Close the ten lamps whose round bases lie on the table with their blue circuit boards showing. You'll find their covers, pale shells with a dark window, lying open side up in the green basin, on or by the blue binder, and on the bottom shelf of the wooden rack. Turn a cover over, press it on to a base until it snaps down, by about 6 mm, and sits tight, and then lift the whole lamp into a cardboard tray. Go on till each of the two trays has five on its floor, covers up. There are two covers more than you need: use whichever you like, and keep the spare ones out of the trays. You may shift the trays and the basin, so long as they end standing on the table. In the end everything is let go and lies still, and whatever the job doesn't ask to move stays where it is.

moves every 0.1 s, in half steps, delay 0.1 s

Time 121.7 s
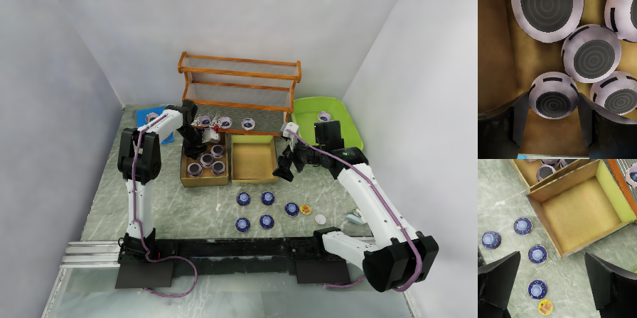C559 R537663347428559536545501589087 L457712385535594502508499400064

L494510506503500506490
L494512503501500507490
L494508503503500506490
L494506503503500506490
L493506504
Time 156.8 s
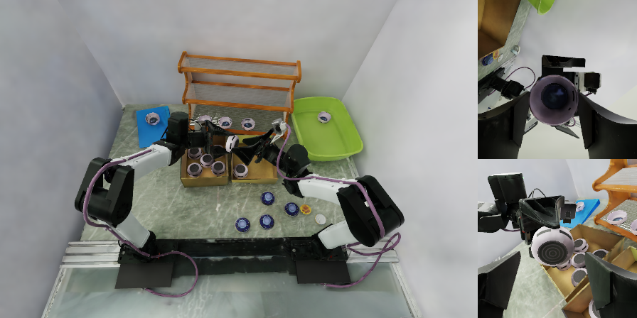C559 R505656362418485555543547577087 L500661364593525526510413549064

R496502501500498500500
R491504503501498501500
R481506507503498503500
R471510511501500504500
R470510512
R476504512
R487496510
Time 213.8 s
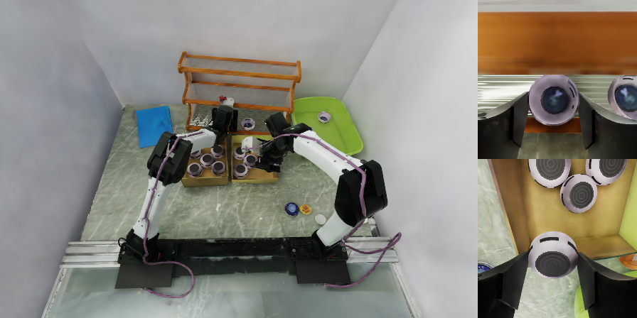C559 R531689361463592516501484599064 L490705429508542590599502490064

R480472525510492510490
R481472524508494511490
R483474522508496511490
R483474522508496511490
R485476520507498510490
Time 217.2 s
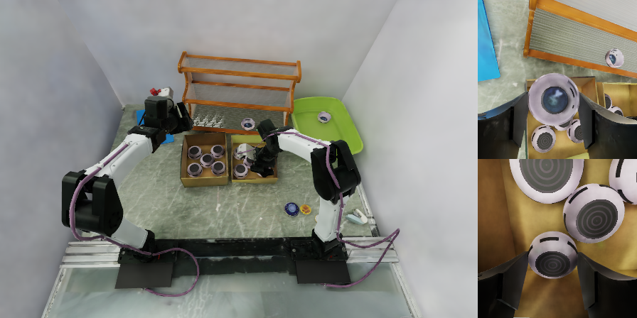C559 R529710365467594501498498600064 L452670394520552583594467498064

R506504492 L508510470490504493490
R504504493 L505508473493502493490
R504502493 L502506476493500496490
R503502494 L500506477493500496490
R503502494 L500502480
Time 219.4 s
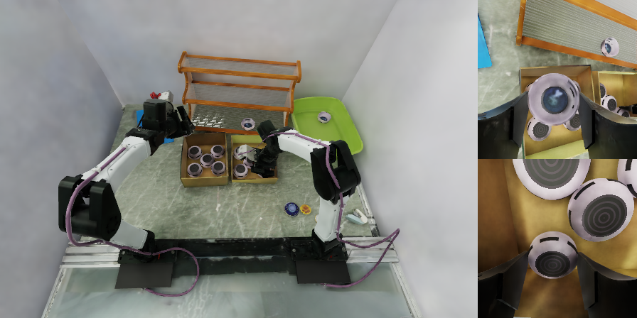C559 R530711364468595499499501600064 L453671390523555581593464498064

R499510504499500499511 L510500496497500494490
R497498506501500501509 L529496486489498480490
R497488506504500501500 L549494476482498467490
R497458506510500504500 L574490462473498451490
R496430507517498509500 L590482452467498440490
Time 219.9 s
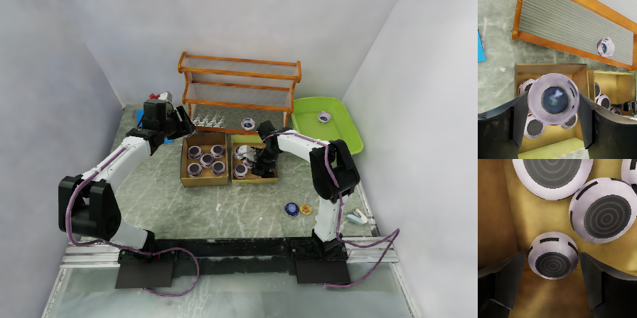C559 R530711364468595499499501600074 L457672387528557577587451505064

R491392505522504520500 L606474446465498431490
R487362504525510532500 L610466444463496427490
R473358498519520554500 L610460441462496426490
R463370491508528572500 L609460440460496424490
R454390486495538590514 L607462436460496424490
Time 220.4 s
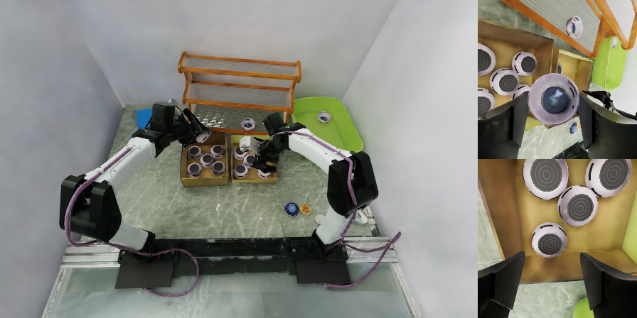C559 R528691363452587513507489599074 L474670380546558567564426520064

R441396490491542603514 L606464434462494423490
R428390494491542614510 L604458438465494423490
R422376500493542620500 L604448444468494423490
R421360507499542623500 L591442457475494430490
R422346514502544626500 L579442463479496437490
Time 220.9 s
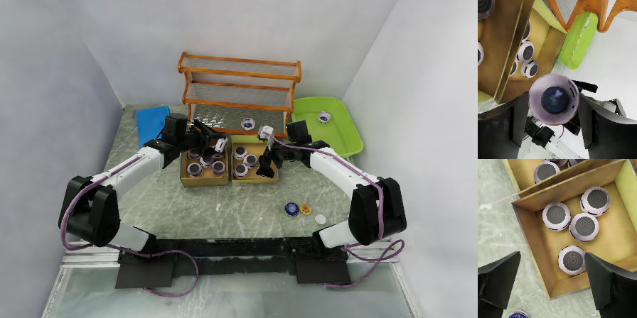C559 R521680358417547529540516590087 L493669368567550555526415545064

R426338518505544623500 L556446474488496453490
R429334516506546625500 L536450482495498466490
R429340516508542615500 L521456488500500477490
R425344517512538605500 L513462490503502486490
R434362524514530584500 L512470489504504490490
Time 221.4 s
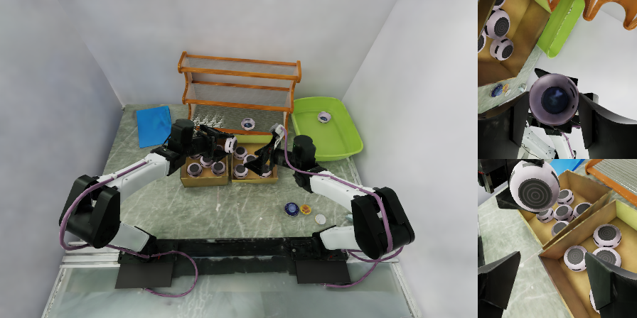C559 R510668358412508546545541579087 L498665367572543555512415551064

R450390532514524564500 L510474487504504493490
R475414532515518541500 L509474486506504494490
R490430527515514527500 L507478487507504496490
R494440520515510519500 L504486490506504497490
R494448514515508516500 L501496496
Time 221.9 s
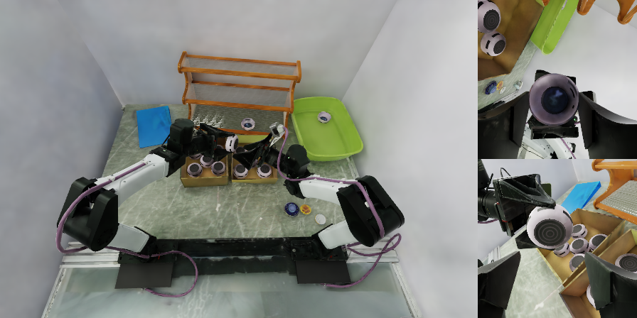C559 R506662361416493553543549576087 L499661366574539555510413548064

R496454513515506513500 L500506500
R496456513515504510500 L500508500
R496460510514504509500 L499508501
R496460510514504509500 L499508501
R496462510513502507500 L501508501
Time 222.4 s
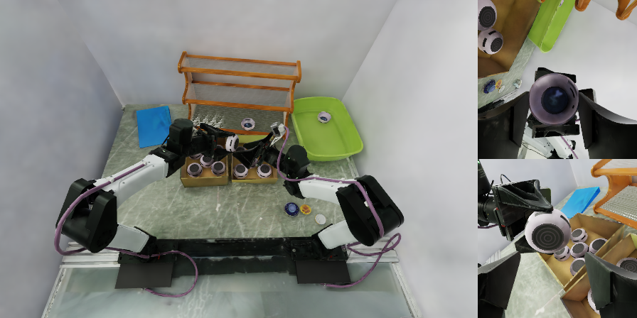C559 R505661361417490554543549576087 L499661365574539555510413548064

R497468508511502506500 L500506503
R497476506507502504500 L500506503
R500488503 L500506503
L500506503
L500506503
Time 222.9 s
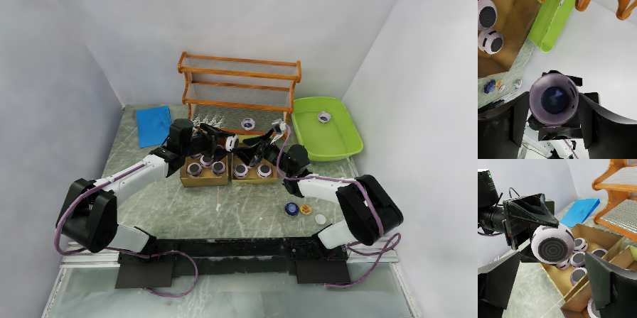C559 R505656362418485555543546578087 L499661365574539555510413549064

L500506503
L500504500
L500500500
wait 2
R494504503
R490504504500498500500
R480506511500498503500
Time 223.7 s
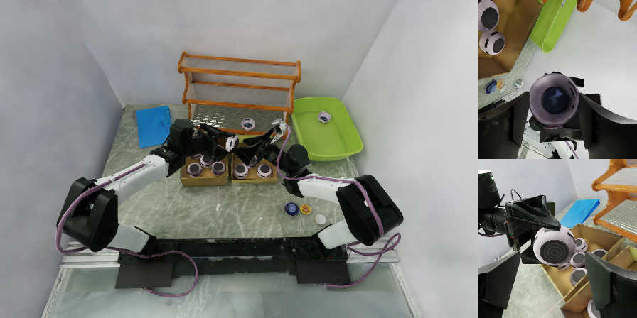C559 R504656363417484554543546578087 L499662366574539554510413549064

R473514515
R471512514
R476504512
R484496507
R490494507
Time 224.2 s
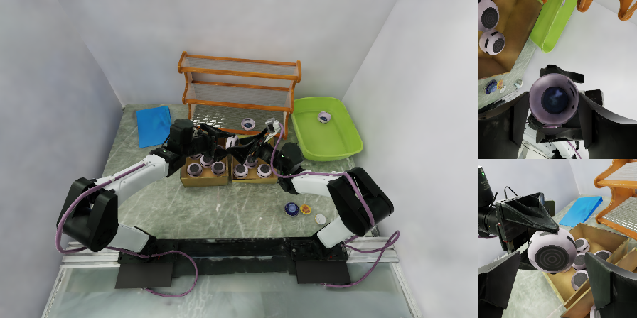C559 R500658365417485553542547578087 L499662366574539554510413549064

R496498504
hold
hold
hold
R499500501501498501463
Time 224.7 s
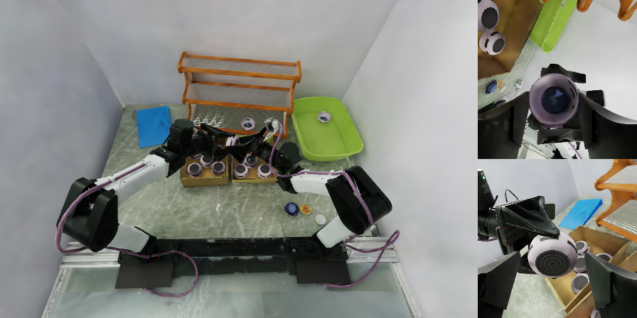C559 R499658365417484554542547578087 L499662365574539554510413549064

R499500501501498501463
R500500500501498501473
R500500500501498501487
R500500500501498501487
R499500499501500501487
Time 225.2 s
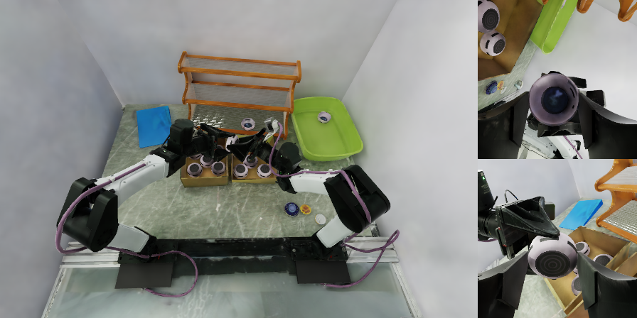C559 R499658365417484554541547578064 L499662366574540555511413548064

R500500497 L500498500499500499524
L500498500499500499524
R511498492501500499490 L489498503499500499521
R521500488 L477500505
R550510468495500486490 L443502505507502513500
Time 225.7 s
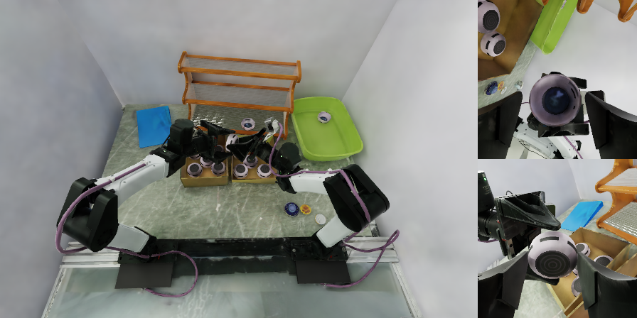C559 R499657365417483553541547578064 L498662366574540555511413548087

R575520448489500474490 L412504501516502526500
R609544423480502450490 L372506485532506550500
R622568410475504430490 L349508467542510570500
R629612395462504409490 L334516449549514589500
R634658385448504394490 L327526441552516600500
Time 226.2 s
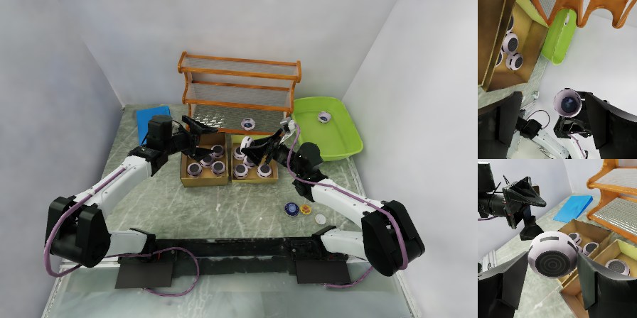C559 R517652354418500558554536576064 L473659364560545566537411527087

R644690378434506383490 L330538441550516607500
R662688366432508374490 L331546446549514608500
R680666349436508370490 L358554453539512598500
R696654337439506367490 L383562462529512585500
R691660338442506373490 L427558476517510561500
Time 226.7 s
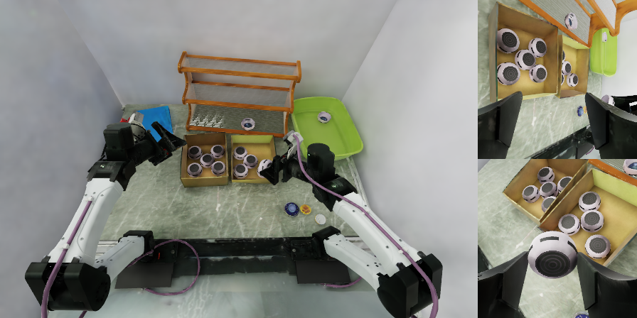C559 R534670341434549557572522565064 L447660356539548579577436501087

R680664347443504383490 L455552488509508544500
R643660374452502407490 L475540497504504527500
R602644407465498434490 L483530502500502517500
R568624435473498457490 L487520504500500511500
R545594457482498473490 L489516505500500508500
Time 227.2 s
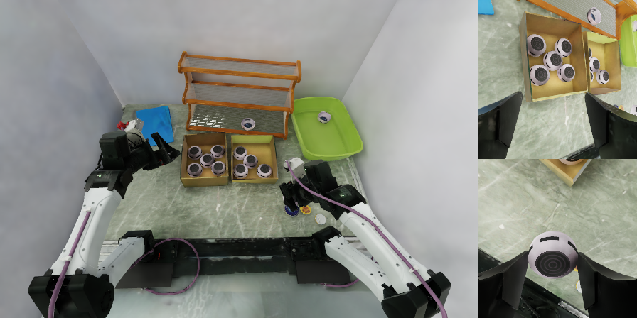C559 R554693324469585543580499560064 L443665354534550579586449495087

R526558475490496484490 L490514504498498507500
R516542482493496490490 L490514504
R512532483495496491490 L493512504
R512528483494496494490 L494510503
R512528480493496493490 L497508503
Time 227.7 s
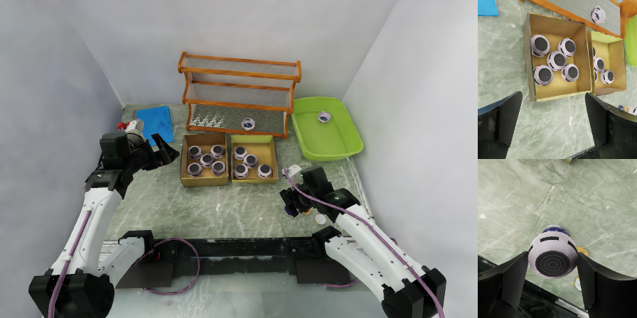C559 R556698324472586542580497560064 L442667354532552579588452496087

R513528479493496493490 L497502503
R513526479493496493490
R513526479490496493490
R512522480492496494490 L500496503
R509514486494498494490 L500496503
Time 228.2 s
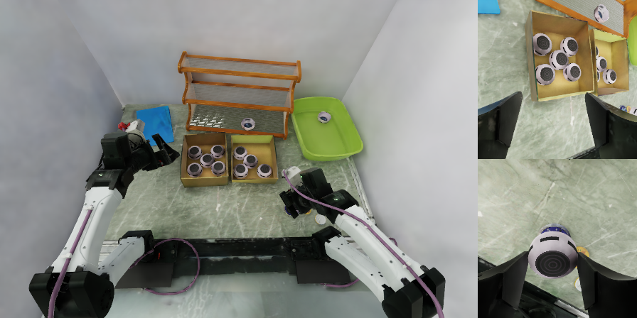C559 R557700323473587541579496561064 L442667354532553579588452496087

R507510487494498497490
R504506490
R503502494
R501500496
hold
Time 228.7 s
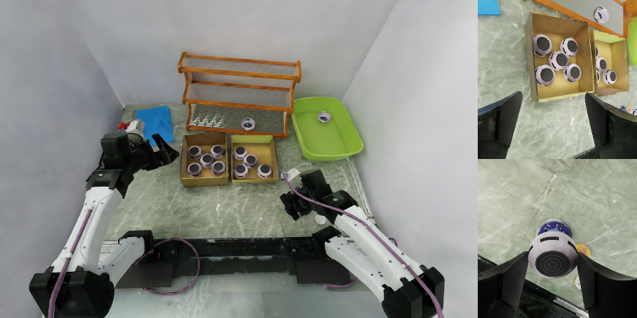C559 R558701321474588539578496562064 L441667355532552579588452496087

hold
hold
hold
hold
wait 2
R497498503
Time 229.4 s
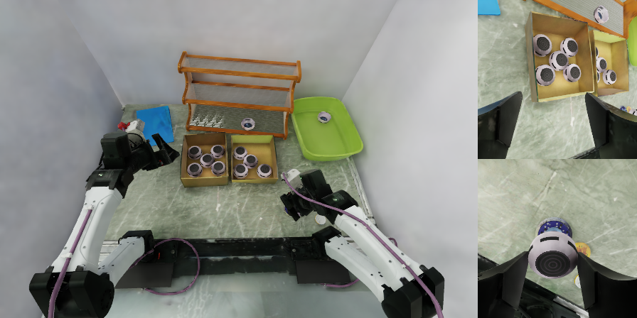C559 R558701321474589539579496562064 L441667355532552579588452496087

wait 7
R496500504
R494504508
R490512515497500500490
R485518522496500499490
R485528522492500497490
R484530524492498497490
R487526518493498498490
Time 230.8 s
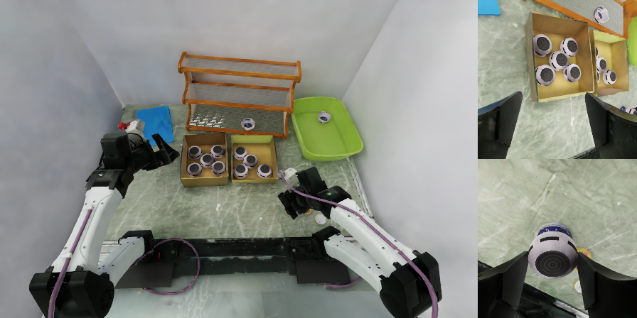C559 R557707323477592532579498562064 L441667355532552579588452496087

R490522513493498498490
R493520507493500498490
R496522501492500497490
R499522499490500496490
R499522496490500496490
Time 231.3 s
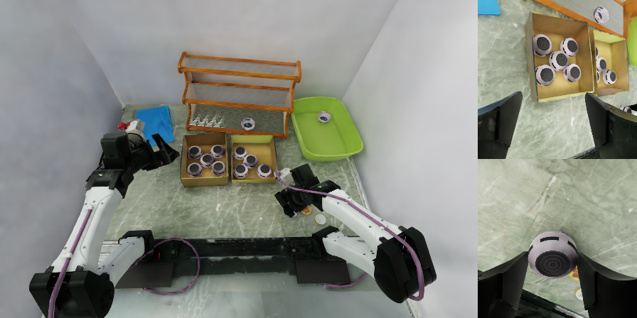C559 R556711324479594526578500562064 L441667355532552579588452496087

R503522489490500496490
R506520483492500494490
R509524478490500493490
R510526473489500491490
R510526473489500491490
